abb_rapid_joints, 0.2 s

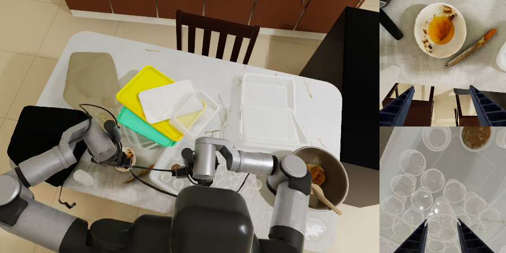R joints -76 -31 62 -111 -72 102 -99, 287 -31 118, 0 0 -100, 98 19 0, 41. L joints -48 92 -45 -123 91 81 43, 281 316 152, 0 0 -100, -1 -100 0, 77. Camera 38 22 1218, 38 2 -92, 10 -99 2
T_ROB_R: MoveAbsJ [-75.9,-31.3,61.7,-111.1,-72.0,102.4,-99.0], vmax, fine, tool0;
T_ROB_R: g_MoveTo 40.6;
T_ROB_L: MoveAbsJ [-48.4,92.4,-44.7,-123.2,90.9,81.1,43.1], vmax, fine, tool0;
T_ROB_L: g_MoveTo 77.4;

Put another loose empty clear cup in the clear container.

T_ROB_R: MoveAbsJ [-79.8,-20.4,64.4,-98.2,-69.9,100.3,-98.7], vmax, fine, tool0;
T_ROB_R: g_MoveTo 38.5;
T_ROB_L: g_MoveTo 80.1;
